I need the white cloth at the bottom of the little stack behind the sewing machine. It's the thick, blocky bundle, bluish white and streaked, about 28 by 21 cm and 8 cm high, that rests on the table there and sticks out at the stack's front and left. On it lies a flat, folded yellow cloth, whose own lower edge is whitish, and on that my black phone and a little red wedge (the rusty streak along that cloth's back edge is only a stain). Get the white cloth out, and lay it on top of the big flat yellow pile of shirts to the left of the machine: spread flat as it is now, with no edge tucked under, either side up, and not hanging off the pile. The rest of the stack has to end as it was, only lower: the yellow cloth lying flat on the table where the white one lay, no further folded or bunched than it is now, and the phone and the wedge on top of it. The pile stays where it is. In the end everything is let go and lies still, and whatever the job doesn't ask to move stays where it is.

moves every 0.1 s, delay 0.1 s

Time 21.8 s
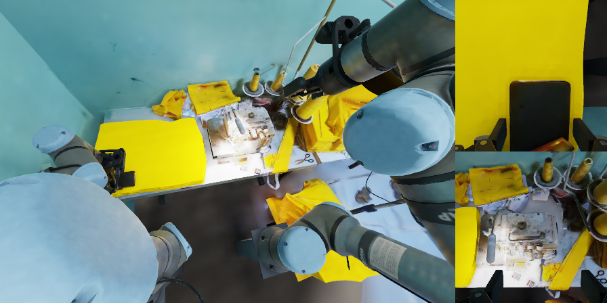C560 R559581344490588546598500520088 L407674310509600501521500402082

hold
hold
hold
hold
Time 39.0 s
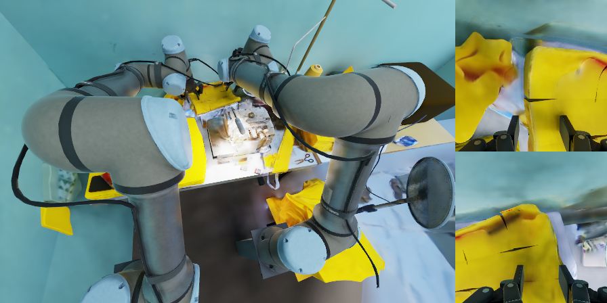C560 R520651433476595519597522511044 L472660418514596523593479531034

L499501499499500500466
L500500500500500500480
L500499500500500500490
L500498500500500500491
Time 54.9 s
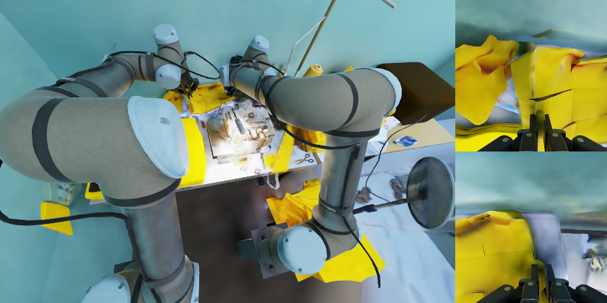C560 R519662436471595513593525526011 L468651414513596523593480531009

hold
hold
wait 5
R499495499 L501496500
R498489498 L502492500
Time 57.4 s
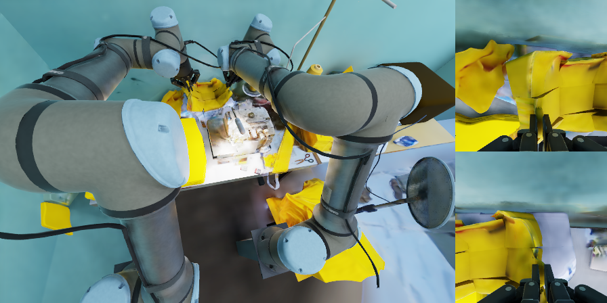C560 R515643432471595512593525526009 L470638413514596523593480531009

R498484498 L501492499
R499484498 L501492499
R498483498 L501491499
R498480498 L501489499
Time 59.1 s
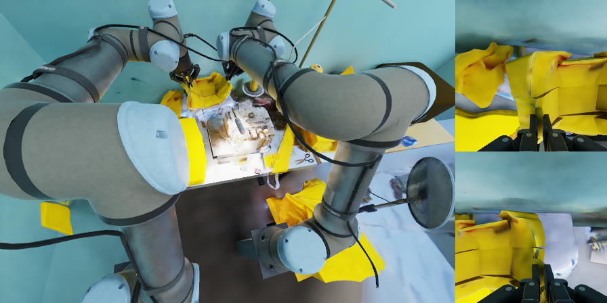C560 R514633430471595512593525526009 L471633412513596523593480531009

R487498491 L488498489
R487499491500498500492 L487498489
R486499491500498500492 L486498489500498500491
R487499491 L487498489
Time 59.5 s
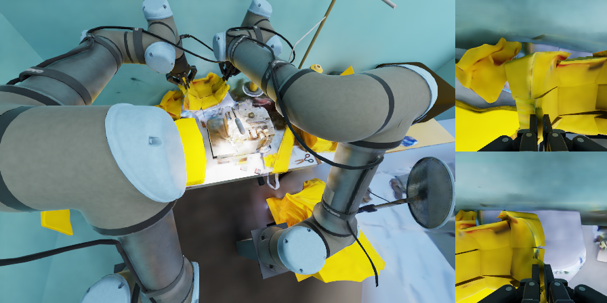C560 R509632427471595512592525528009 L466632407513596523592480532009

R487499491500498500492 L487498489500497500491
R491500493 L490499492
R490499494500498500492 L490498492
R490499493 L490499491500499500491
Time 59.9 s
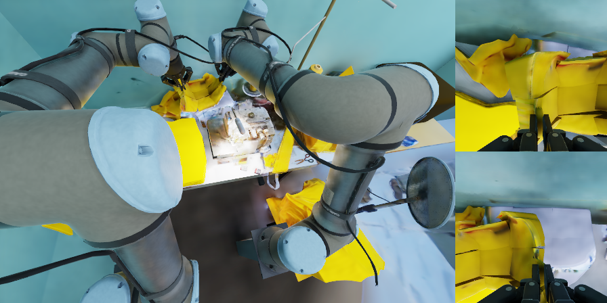C560 R505631425470595511592525530009 L463631404512596524592480535009

R487499491500498500492 L487498489500498500491
R487500490 L487498489
R487499491500498500492 L487498489500498500491
R487499491 L488498489500498500491
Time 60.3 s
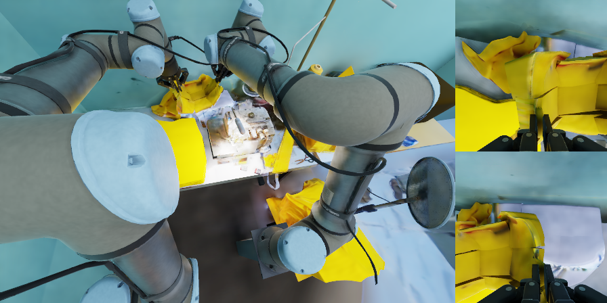C560 R500631421470595511591525532009 L459630400512596524591480537009

R487499491500497500492 L488498489
R491500493 L490499493
R491500492 L492499491500498500491
R491500490500498500492 L493500489
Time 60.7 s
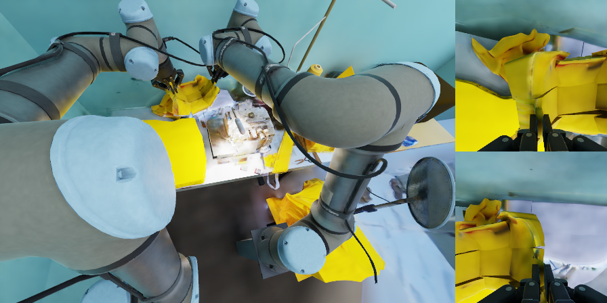C560 R497630419470595510590525535009 L455630397511596524590480538009

R488500488 L491499485500497500491
R489500488500497500492 L490499486500497500491
R488500488 L491499486
R488500488500497500492 L491499487500497500491
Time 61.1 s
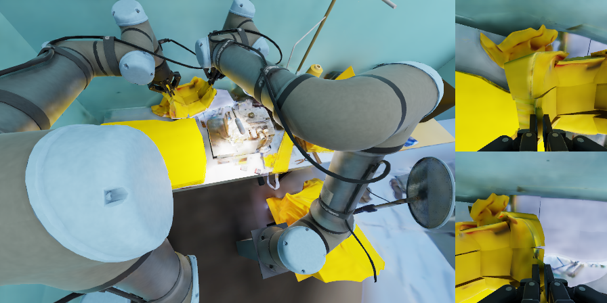C560 R492630415469595510589525537009 L453630391510596524589480541009

R490500490 L492500489
R493501491500496500492 L495500488500496500491
R494501491500495500492 L497501486500495500491
R493502489500494500492 L498500484500494500491
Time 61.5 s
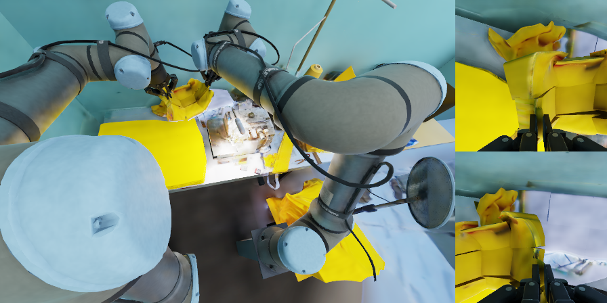C560 R489629411469595509588525541009 L451629386509596525587480545009

R493502488500494500492 L497501484500494500491
R493502489499494500492 L497501484500494500491
R493501489500494500492 L497501484500493500491
R494501490500494499492 L498500485500494500491
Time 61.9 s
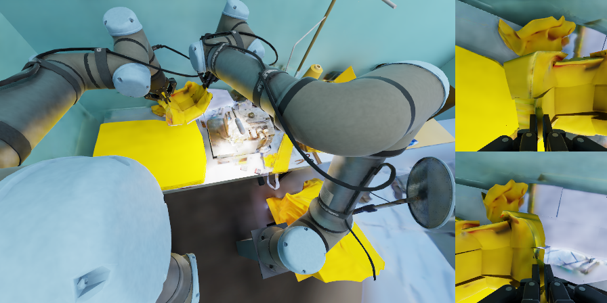C560 R487630408468595506584525547009 L451630380507596526583480551009

R495502489500494499492 L499501485500494500491
R496502490499494500492 L501502485500495500491
R495502489499495500492 L502502485500494500491
R495503489500495500492 L503502485500495500491
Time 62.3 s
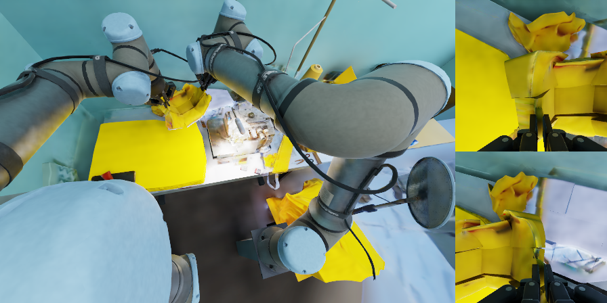C560 R485630404468595504581525553009 L451630375506596526579480557009

R495503488500495500492 L503501484500494500491
R496503489500494500492 L503502484500495500491
R496502489500494500492 L503502484500494500491
R497502491500495500492 L502502487500496500491
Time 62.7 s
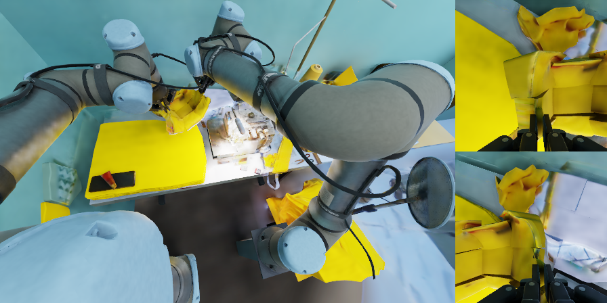C560 R483631400468595502577525559009 L452631369504596526575480563009

R497502490500495500492 L502501487500495500491
R496502490499495500492 L502501486500495500491
R496503488499494500492 L503502484500494500491
R496503488499495500492 L503502484500495500491
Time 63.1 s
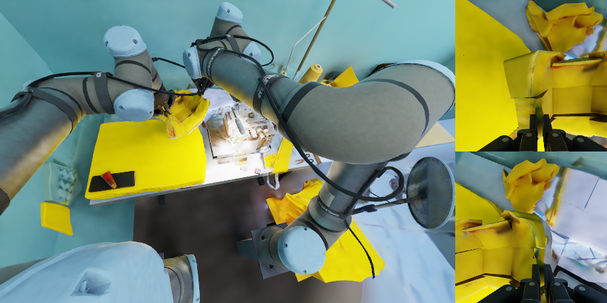C560 R482631397468595499573525564009 L453631364502596527571480568009

R496503488500494500492 L504502485500495500491
R496503488500495500492 L503502485500495500491
R496503488500494500492 L503502484500494500491
R496502490500495500492 L502502486500495500491
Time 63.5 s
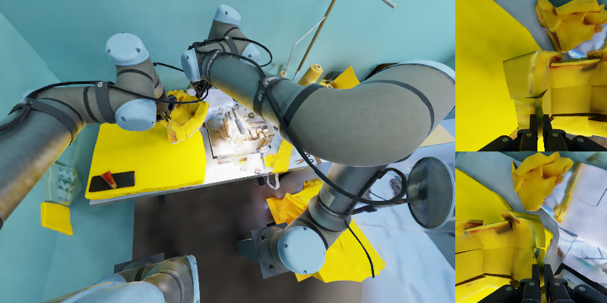C560 R481632393468595497569525568009 L454632358500596527566480572009

R496502491500495500492 L503501487500495500491
R497503490500495499492 L503502487500496500491
R496503488499495499492 L503502484500495500491
R496503488500494500492 L503502484500495500491
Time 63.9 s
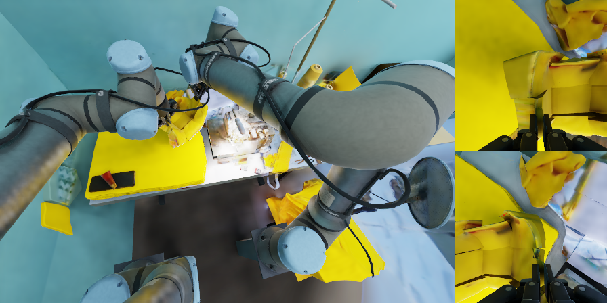C560 R479632389469595496564524573009 L455632353498596527562480576009

R496503488500495500492 L503502484500494500491
R496502488500494500492 L503502484500494500491
R496502489499495500492 L503502484499494500491
R497503490499495500492 L503501487500496500491
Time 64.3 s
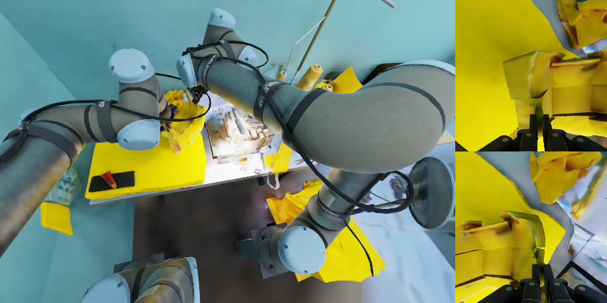C560 R478633385469595493559525577009 L456633347496596527556480580009

R497503490500495500492 L503502487500496499491
R497503490500495500492 L503502486500495499491
R497503489500494500492 L503502484499494500491
R497503490500494500492 L503503484499494500491
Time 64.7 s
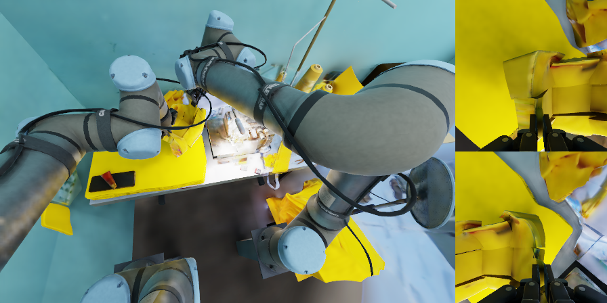C560 R477633382469595491554525581009 L457633342495596526551480584009

R497503489500494499492 L503503484500495500491
R497503489499495499492 L503503484500494500491
R496503489499495500492 L503502484500494500491
R497503491500495500492 L502502487500495500491
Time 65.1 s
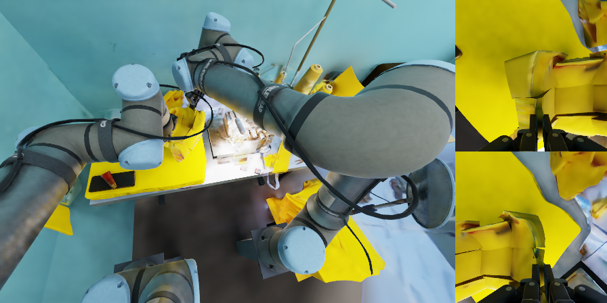C560 R475634378470595489548525584009 L459634336493596526544480587009

R497504491500495500492 L503503487500496500491
R497504491500494500492 L503504487500495500491
R497505489499494500492 L504505485500494500491
R497506488500494500492 L503505485500494500491
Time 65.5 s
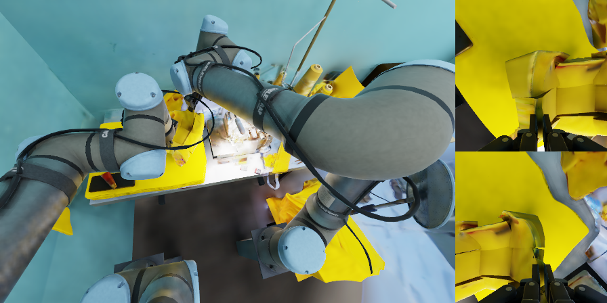C560 R474635375471595487542525587009 L460635331491596526539479590009

R497506488500494500492 L503506485500494500491
R496506489500493500492 L503505485500494500491
R497503493500495500492 L502504490499496500491
R498507493499497499492 L503506492499497500491
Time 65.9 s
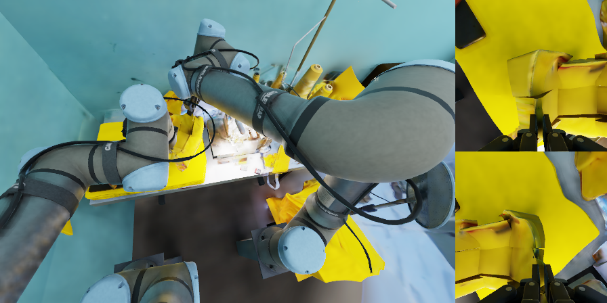C560 R473636372472595485535524590009 L461636326490596525532479592009

R499511492499498499492 L503510492499497500491
R497514490500497500492 L504513490500497500491
R497516490500497500492 L503513490500497500491
R497515491500497500492 L503513490
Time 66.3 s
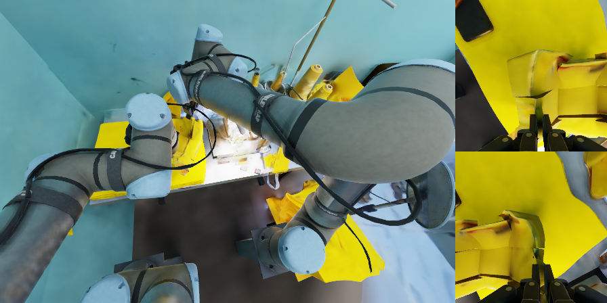C560 R472640369473595484533524591009 L462640323489596524529480594009

R498512492 L503511491500497500491
R498514493500497500492 L503513493
R499516494 L502514494500497500491
R499518495500497500492 L502516494
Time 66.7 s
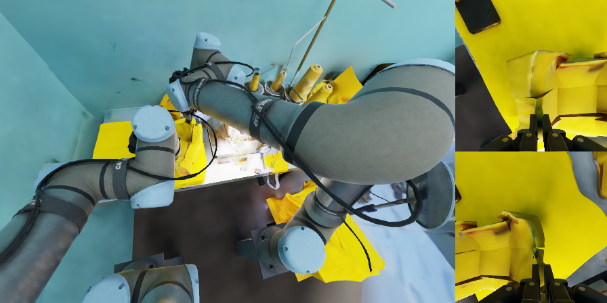C560 R471644366473595484530524592009 L463645320488596524526479594009

R499518495 L502516494500498500491
R499513497 L502511497
R500513499 L500512498
R501515500 L500513499
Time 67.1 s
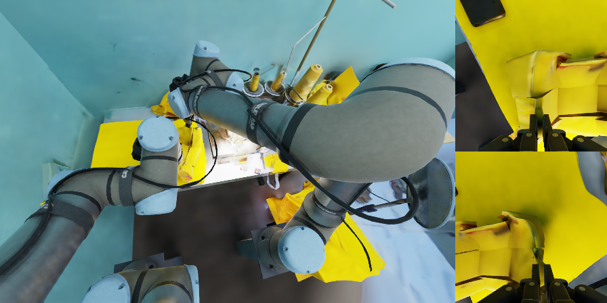C560 R471649366473595484528524593009 L463649319488596524525479595009

R501516500 L500514499
R501516501 L499514498
R501517502 L499515497
R501514502 L499512497
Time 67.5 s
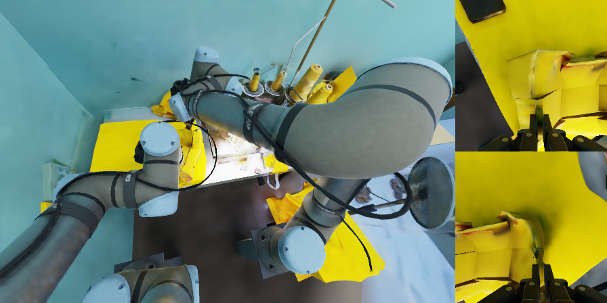C560 R471654366473595484528524593009 L463654318487596525525479595009

R501512502 L500511497
R501512503 L499511496
R501512503 L499511496
R502512503 L499509497
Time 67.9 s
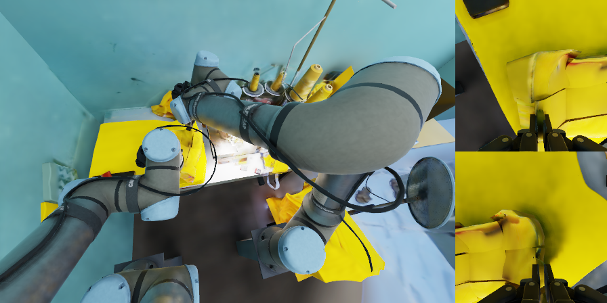C560 R471657367473595484528524593009 L463658317487596524525479595009

R502511503 L500509497
R502512503 L499510496
R501510501 L499507497
R501509501 L499506498
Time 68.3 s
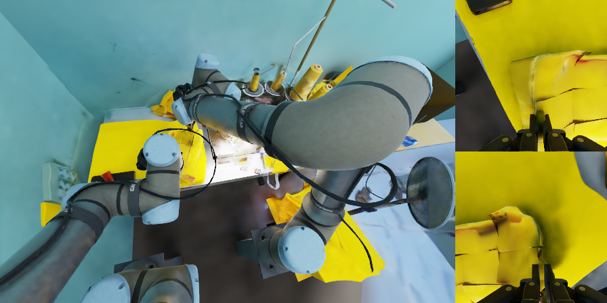C560 R471660369473595484528524593009 L463660315487596524525479595009

R501509501 L500506498
R502509501 L500507498
R501509501 L500507498
R501507501 L499505499
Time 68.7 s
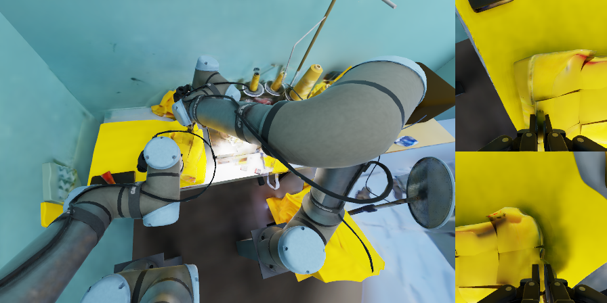C560 R472662369473595484528524593009 L463662315487596524525479595009

R501507501 L499505498
R501506500 L499504499
R501507500 L500505499
R501507500 L500504499
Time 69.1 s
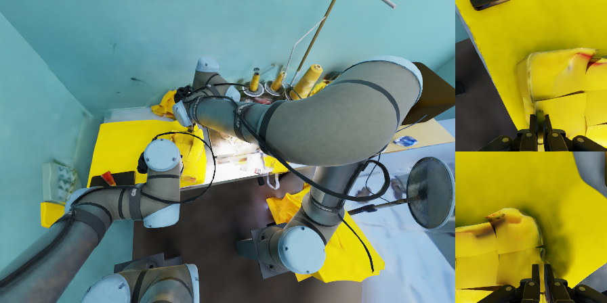C560 R472663370473595484528524593009 L463663314487596524525479595009

R501507500 L500504499
R501506500 L500504499
R501506500 L500504499
R501506500 L500504499
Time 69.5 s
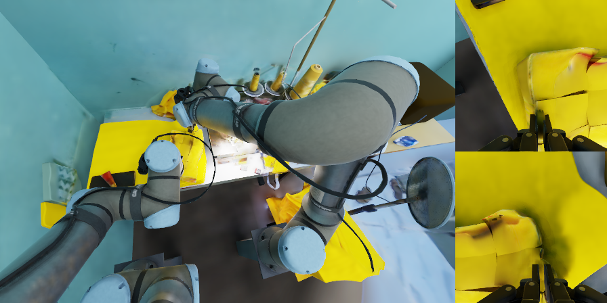C560 R472665370473595484528524593009 L463665314487596524525479595009

R501506499 L500503499
R501506499 L500503500
R501506499 L499503500
R501507499 L499504500
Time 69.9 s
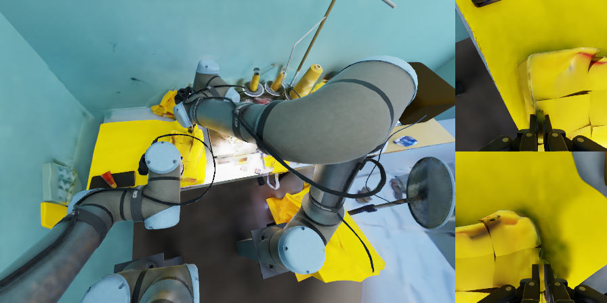C560 R472665370473595484528524593009 L463665314487596524525479595009

R501507499 L499504499
R501507499 L500504499
R501506499 L500503499
R501505499 L500502500
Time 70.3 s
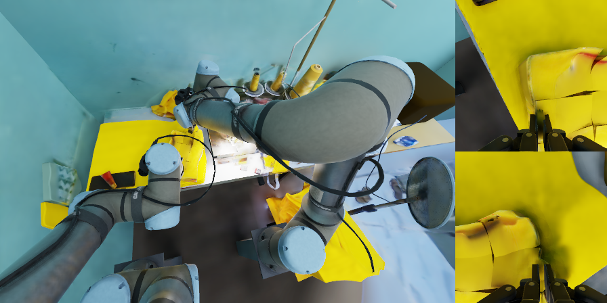C560 R472666371473595484528524593009 L463666313487596524525479595009

R501505498
R501504498
R501503498
R501503498
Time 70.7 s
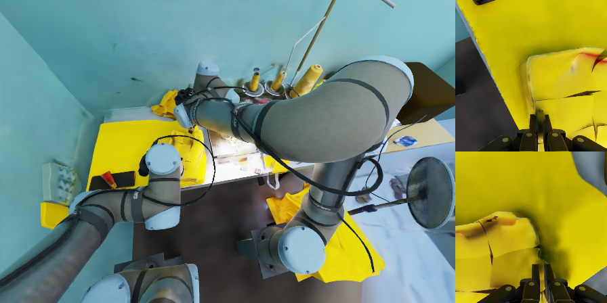C560 R472667371473595484528524593009 L463667313488596524525480595009

R501503498
R501503498
R501503498
R501503498
R501503498
R501503498
R501503498
R501503498
R501503498499500499516 L500500500500500500515
R501503498499500499516 L500500500500500500515
R501503498499499499516 L500500500500500500515
R500502499499499500505 L500500500500500500505
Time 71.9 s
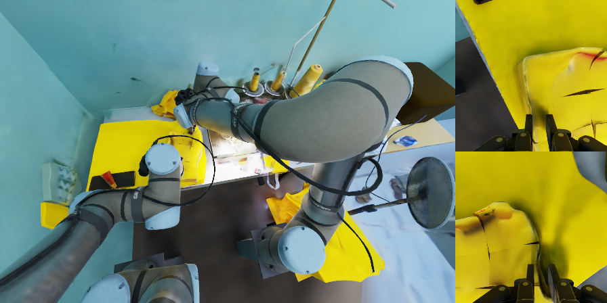C560 R472667370474595483528524593025 L463667313488596524525479595024

hold
hold
hold
hold
